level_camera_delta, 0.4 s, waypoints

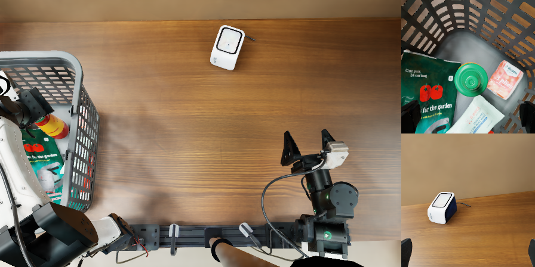R 273 711 222, -11 5 99, 98 17 10, 103. L -434 675 270, -28 88 38, 81 1 58, 79. Camera 908, 0 95 31, 100 0 0

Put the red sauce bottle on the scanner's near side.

R500500500 L503511499498500498499
